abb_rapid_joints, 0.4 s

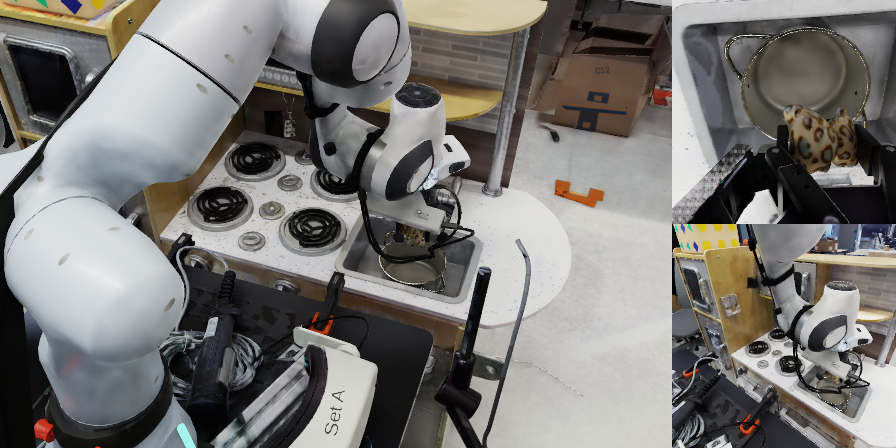R joints -21 54 5 -106 -4 171 -12, 624 -166 63, 19 0 -98, 4 100 1, 49. Camera -326 -386 974, 68 27 -68, 37 -93 0
MoveAbsJ [-20.7,54.4,4.5,-106.3,-4.0,171.0,-12.5], vmax, fine, tool0;
g_MoveTo 49.3;

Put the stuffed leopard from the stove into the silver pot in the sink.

MoveAbsJ [-20.0,55.3,3.8,-104.5,-4.0,169.0,-11.8], vmax, fine, tool0;
g_MoveTo 9.7;
